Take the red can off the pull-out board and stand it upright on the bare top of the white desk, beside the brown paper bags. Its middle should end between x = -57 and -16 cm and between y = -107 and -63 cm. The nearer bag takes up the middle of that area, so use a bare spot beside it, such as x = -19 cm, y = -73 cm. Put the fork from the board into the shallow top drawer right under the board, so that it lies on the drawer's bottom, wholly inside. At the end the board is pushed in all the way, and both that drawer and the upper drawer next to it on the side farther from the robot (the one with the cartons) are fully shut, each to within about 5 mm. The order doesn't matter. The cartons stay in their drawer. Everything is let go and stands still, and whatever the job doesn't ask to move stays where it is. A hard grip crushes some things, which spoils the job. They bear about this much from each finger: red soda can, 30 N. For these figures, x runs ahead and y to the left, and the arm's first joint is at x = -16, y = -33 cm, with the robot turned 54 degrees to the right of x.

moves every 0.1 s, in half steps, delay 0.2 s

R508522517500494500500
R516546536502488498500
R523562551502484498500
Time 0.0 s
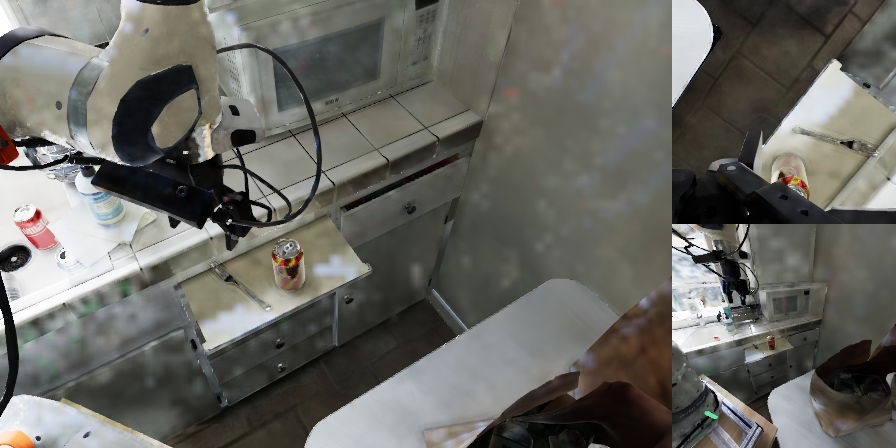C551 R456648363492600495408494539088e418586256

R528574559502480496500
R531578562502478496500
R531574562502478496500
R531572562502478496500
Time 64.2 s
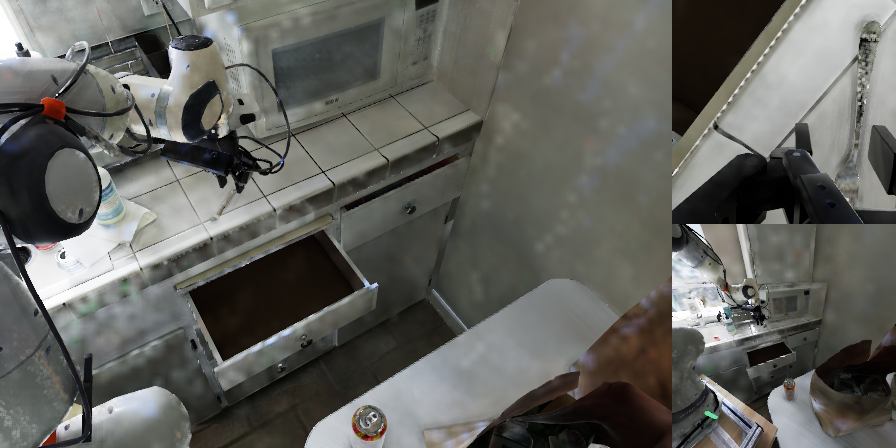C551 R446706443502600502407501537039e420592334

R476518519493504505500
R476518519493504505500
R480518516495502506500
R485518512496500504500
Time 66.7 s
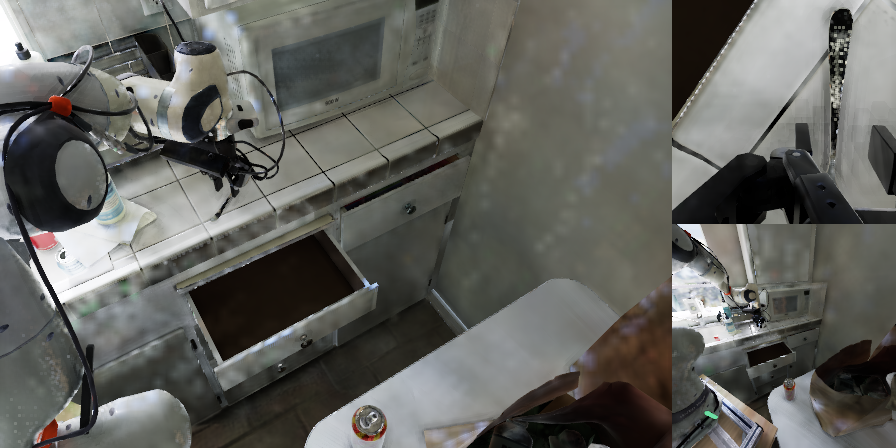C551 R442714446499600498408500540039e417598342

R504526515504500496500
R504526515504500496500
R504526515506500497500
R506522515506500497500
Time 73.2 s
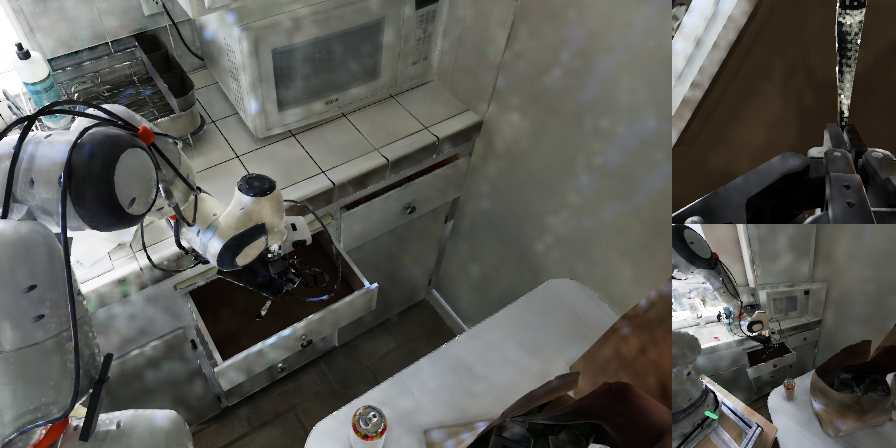C551 R468757407500600500410500544005e429602347

R512564515
R512556515
R510550515
R510542515
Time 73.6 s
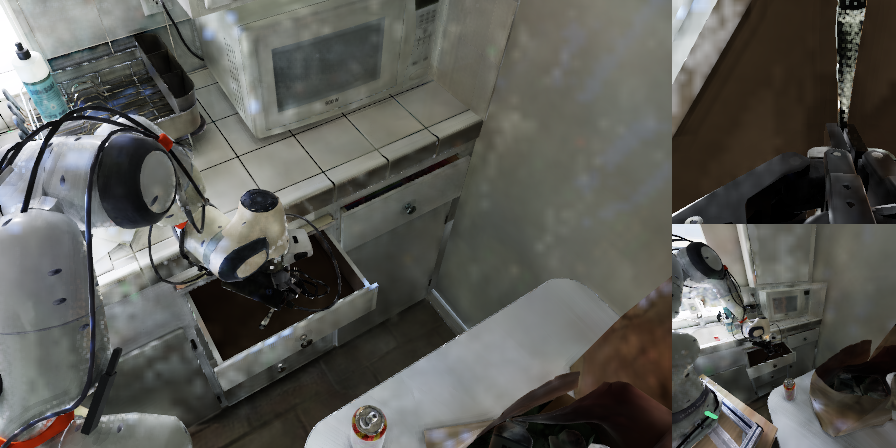C551 R469767408501600499410501544005e430609354

R511536513
R509532513
R509528513
R509528513
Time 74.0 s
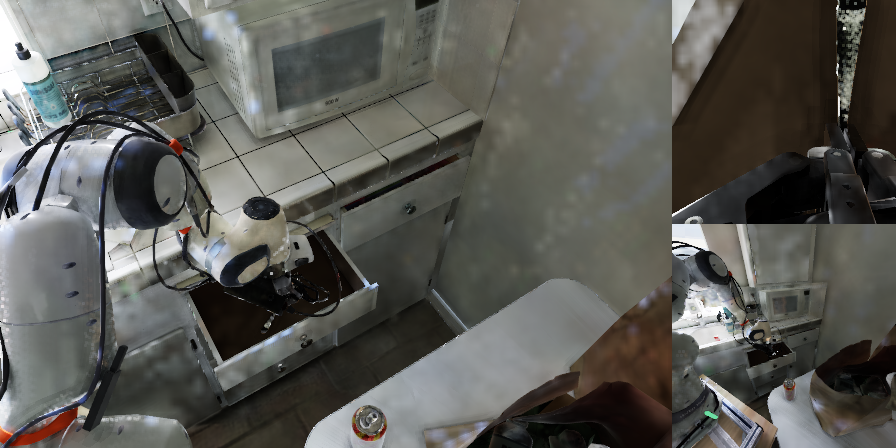C551 R469772408501600499410501544005e432613357

R509528511
R509522511
R509518511
R509512511
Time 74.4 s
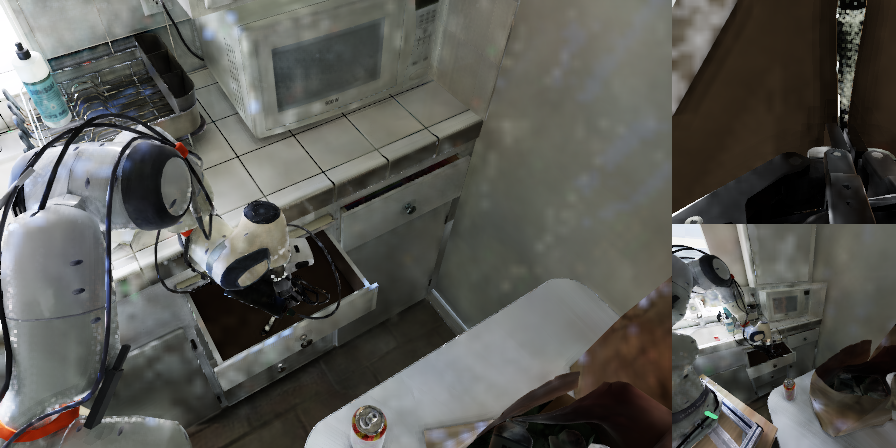C551 R469775408501600499410501544005e432616358

R509508511
R509508509
R509506509
R507506507
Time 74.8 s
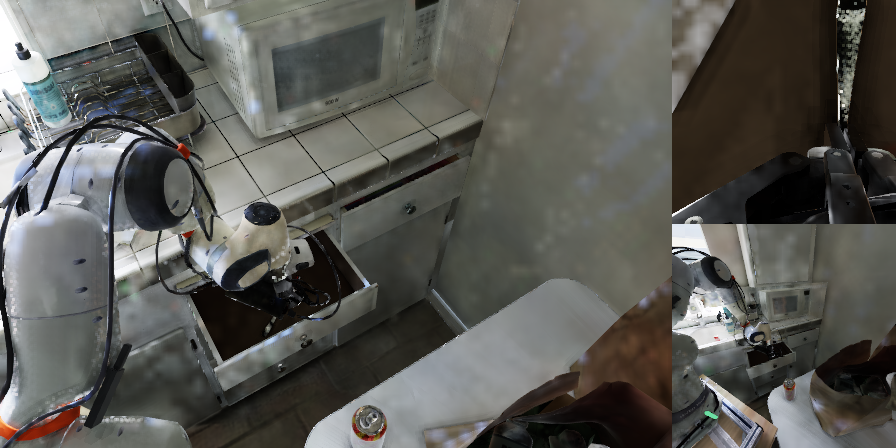C551 R469776408501600499410501544005e433617359

R506506505
R502504504
hold
hold
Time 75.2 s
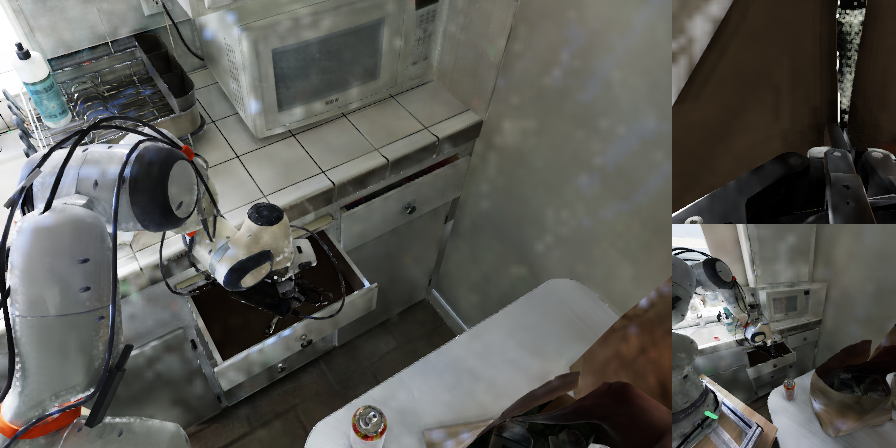C551 R470777409500600500409501542005e434617359

hold
hold
hold
R500498498500502500520
R500498498500502500520
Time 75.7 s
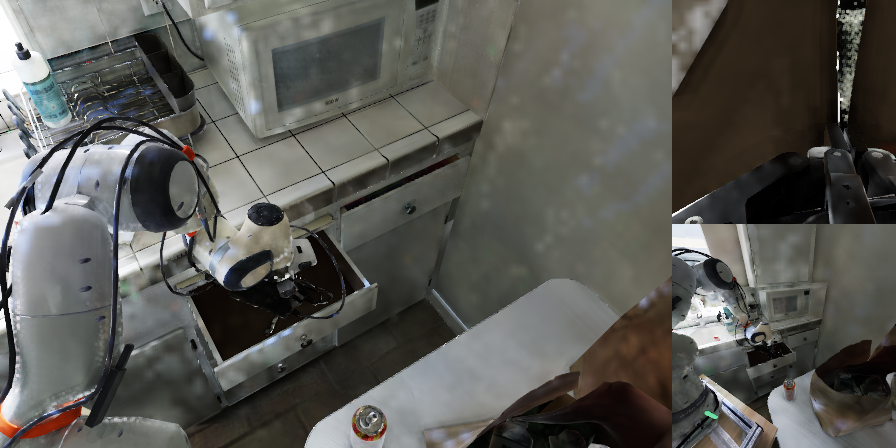C551 R470777410500600500409500542005e434618359

R500498498500502500519
R500498498500500500510
hold
hold
